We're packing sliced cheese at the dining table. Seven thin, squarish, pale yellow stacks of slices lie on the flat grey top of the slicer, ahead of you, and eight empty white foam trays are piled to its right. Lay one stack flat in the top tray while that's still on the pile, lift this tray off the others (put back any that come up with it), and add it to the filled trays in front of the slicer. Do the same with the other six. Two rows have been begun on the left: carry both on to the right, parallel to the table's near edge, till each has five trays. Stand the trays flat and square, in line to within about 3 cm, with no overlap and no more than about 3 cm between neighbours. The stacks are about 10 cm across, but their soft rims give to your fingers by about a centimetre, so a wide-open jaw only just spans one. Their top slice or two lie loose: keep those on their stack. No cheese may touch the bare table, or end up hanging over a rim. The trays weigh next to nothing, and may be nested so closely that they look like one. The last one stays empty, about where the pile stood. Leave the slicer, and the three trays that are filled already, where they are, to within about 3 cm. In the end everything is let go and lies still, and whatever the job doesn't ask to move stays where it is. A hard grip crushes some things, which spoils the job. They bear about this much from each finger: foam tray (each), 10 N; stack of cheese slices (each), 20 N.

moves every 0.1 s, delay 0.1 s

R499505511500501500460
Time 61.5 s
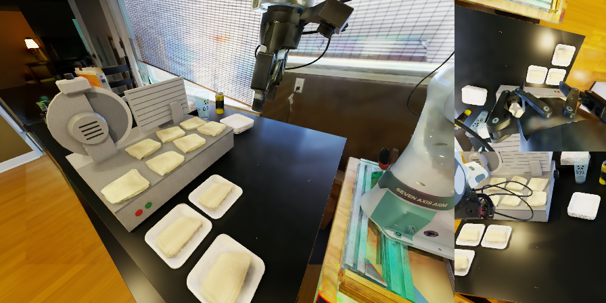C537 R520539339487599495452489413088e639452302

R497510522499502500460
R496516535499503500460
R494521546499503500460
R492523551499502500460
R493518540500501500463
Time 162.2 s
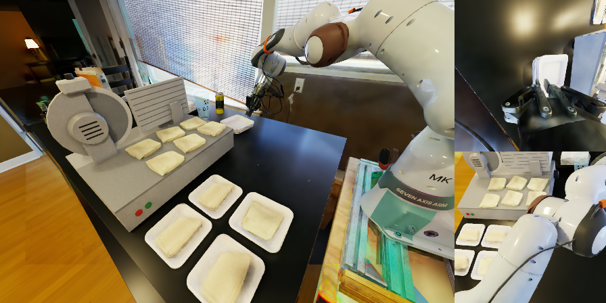C537 R528604476456582462436442449017e585510391

R497498506
R497497504
R498497502
R499498500
hold
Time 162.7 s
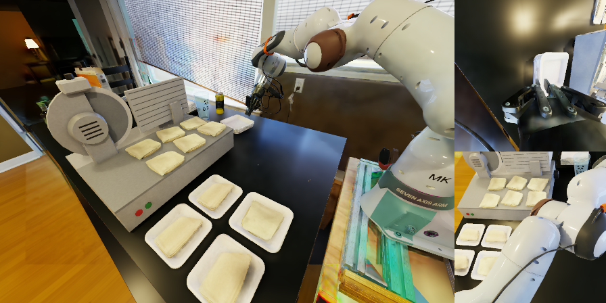C537 R528604478456581463437442448017e586512392

hold
hold
hold
hold
hold
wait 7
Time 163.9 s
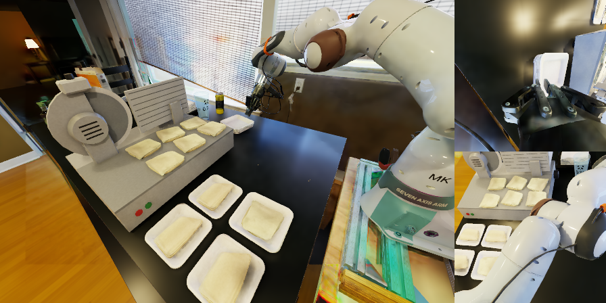C537 R528604477456581462437442448017e586512392

hold
R499501499
R498504499
R497506498
R496508498
R496507499
R496507500
R496507502
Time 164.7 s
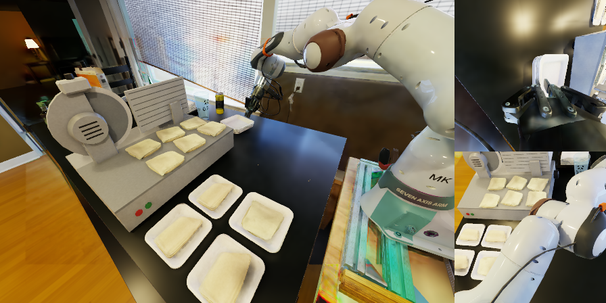C537 R527606475456581461437442449017e585512392

R496507503
R496506503
R497505504
R497504504
R498503505
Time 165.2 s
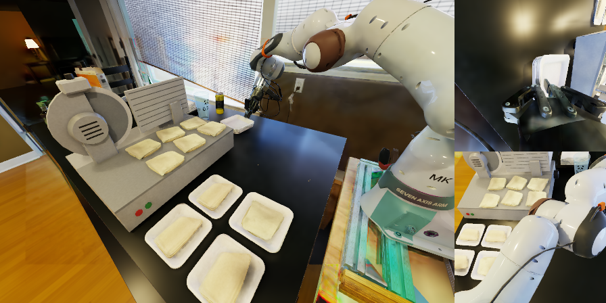C537 R526607474457581461437442449017e584512392

R498503505
R498503505
R498502504
R498502502
R498501501
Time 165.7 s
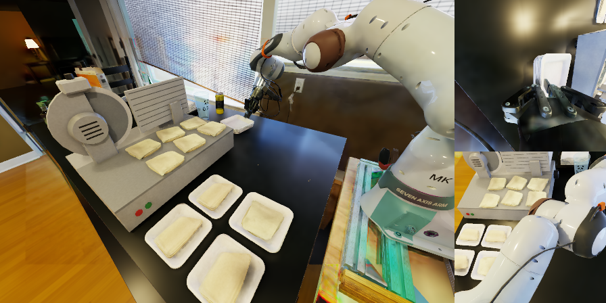C537 R526608475456582462436442448017e584512392

hold
hold
hold
hold
R500500500500500501489
R500501500500500501489
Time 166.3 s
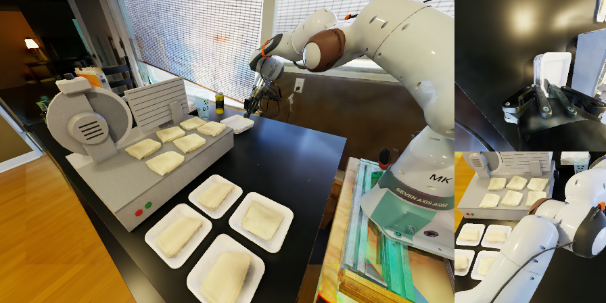C537 R525608475456582463437442449016e584512392

R501501500500500500492
hold
hold
hold
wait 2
R501500501500499500514
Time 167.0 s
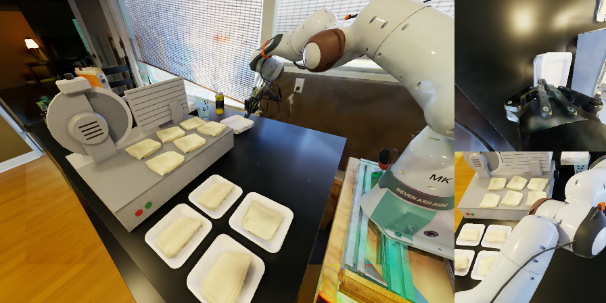C537 R525608475456581463437442449006e584512392

R501500501500499500511
R501500501500499500508
R501501501
hold
R501501501
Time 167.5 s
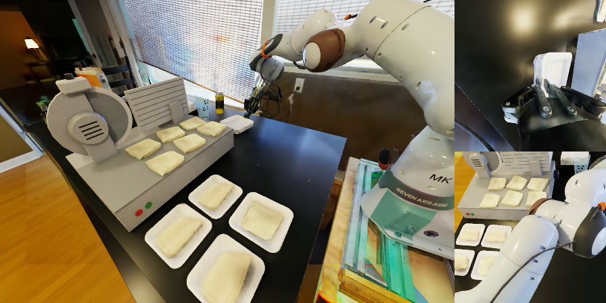C537 R526608475456581463437442449017e584512392

hold
hold
hold
hold
hold
hold
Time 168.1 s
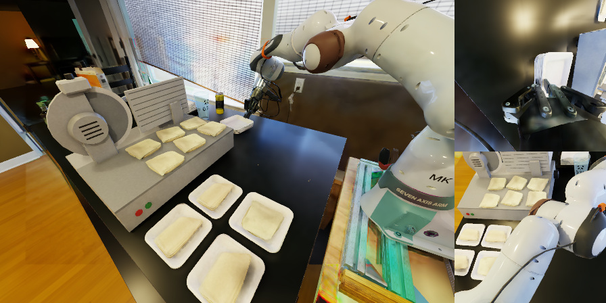C537 R525608476456582463437442448017e585513392

hold
hold
hold
hold
hold
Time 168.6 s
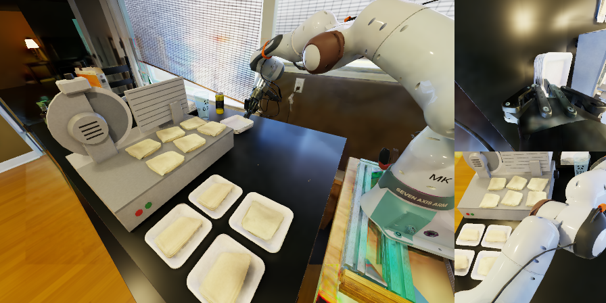C537 R526608476456581462437442448017e585514392

R499500499
R497500498
R497500498500500500495
R496500497500500500495
R497500498
R497500498
R498500498
R498500498
R499500499
hold
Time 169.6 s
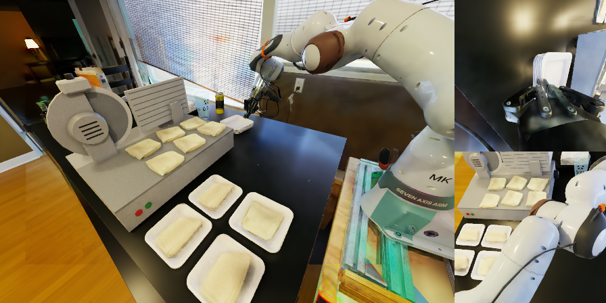C537 R525608475455581462438442448012e584513392

hold
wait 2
R501499500502501497500
R501498500505501494500
R501498500507501492500
R500497498508501490500
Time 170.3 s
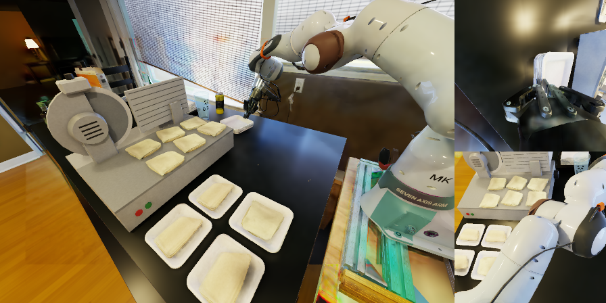C537 R525609476458584465436445446012e583512391

R501496497506501493500
R502497496503501495500
R504498497501502498500
R506499498
R506499499
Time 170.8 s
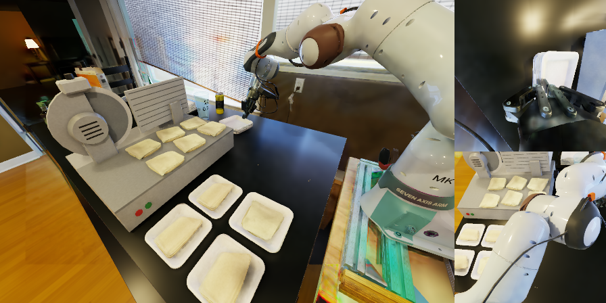C537 R523609475464587468434451443012e580509389

R504498499
R503498499
R503498500
R502498499
R501497499
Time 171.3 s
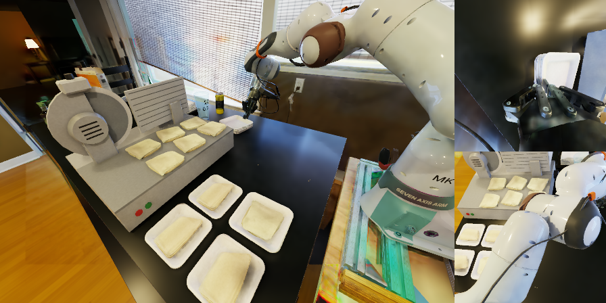C537 R525609475464588469432452444012e580507388

R500498499
hold
hold
hold
hold
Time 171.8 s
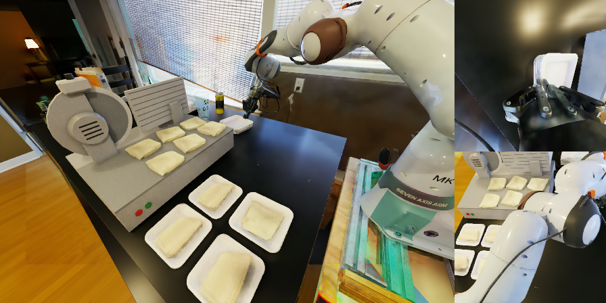C537 R525608475464588469432452444012e580506388

hold
R499500502
R499500501
R498500501
R498500501
R498500501
R499500501
R499501502
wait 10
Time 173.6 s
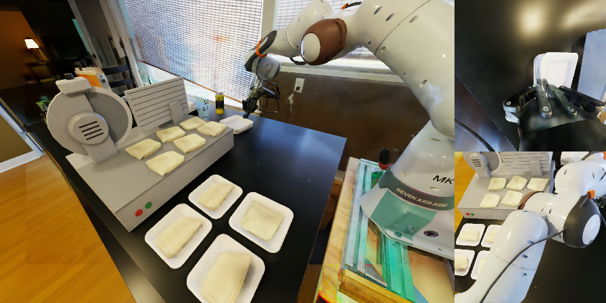C537 R524608475463588469432452444012e580506388

hold
hold
hold
R501498499
R501498499500500500495
R501498498500500500495
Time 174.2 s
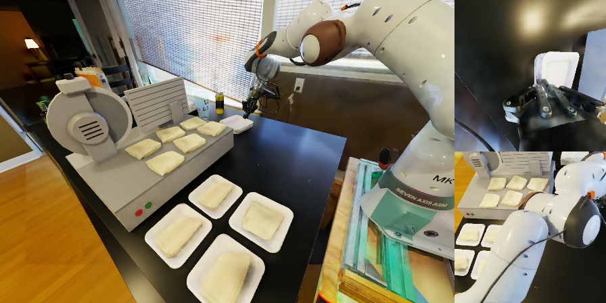C537 R524609475463588469432452444011e580507388

R500498498
R500498498
R500498498
R500498498
R500498498
R500499498
R500499498
R500499498
R500499498
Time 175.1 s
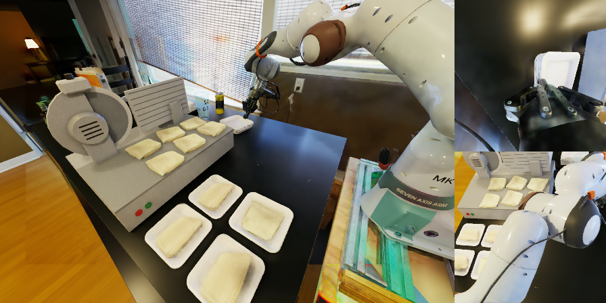C537 R524609475463588469432452444007e580507388

R501499498
R501499498
R501500498
hold
hold
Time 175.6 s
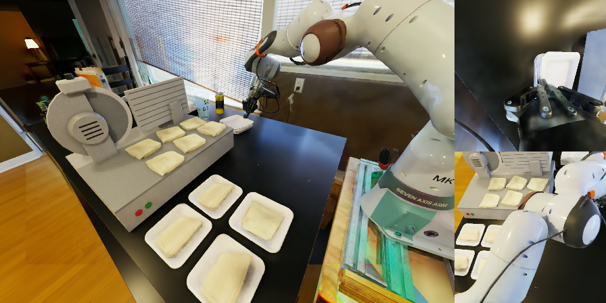C537 R525608475463588469432452444007e580506388

hold
R500496500
R500491501
R500487501
R500485501
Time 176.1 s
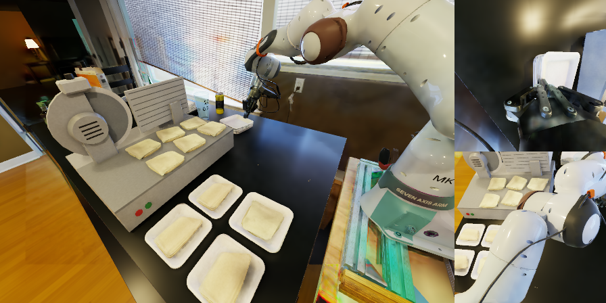C537 R524607475463588469432452444007e580505388

R501485500
R502485499
R502490497
R503494497
R503498497
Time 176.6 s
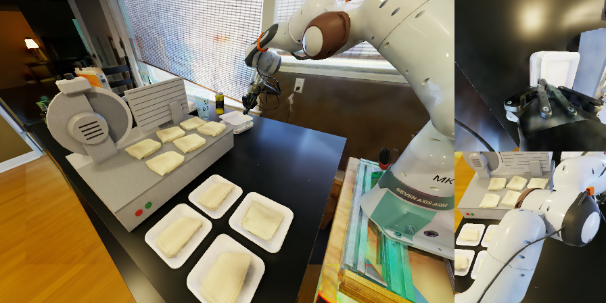C537 R524602476462588471433452443007e580503387

R503500497
R503500498
R503500498
R502500499
hold
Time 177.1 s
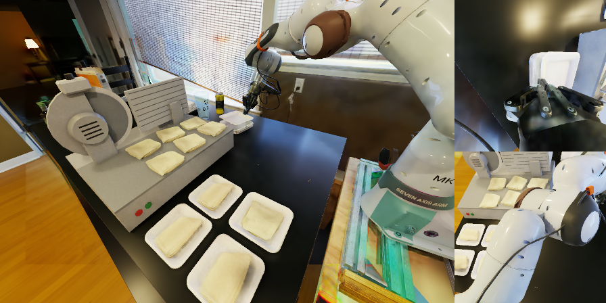C537 R524602475463588470433452444007e580502387

hold
hold
hold
hold
R501499499500504499500
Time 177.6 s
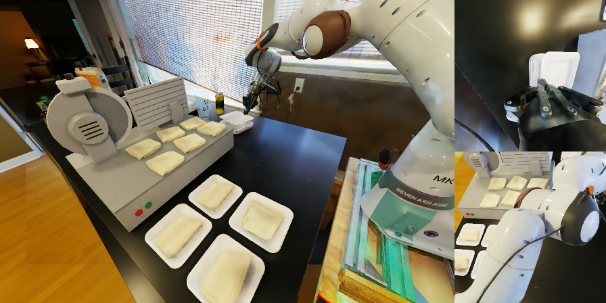C537 R525602475463588469432452444007e580501386

R502499497500507499500
R503499493500514499500
R504500490501520499500
R504499486501524500500
R505498481501527501500
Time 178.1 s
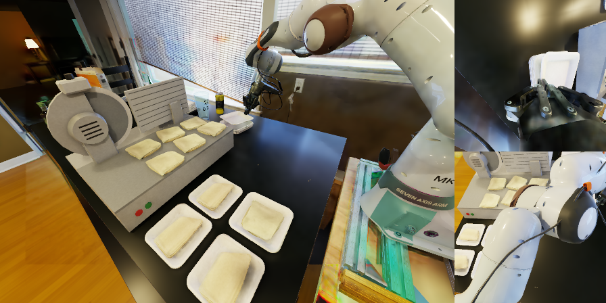C537 R525602474462589474423454455007e579497384

R507498479500528501500
R509497477500529501500
R509497477501529500500
R510497477501529500500
R509497478501527500500
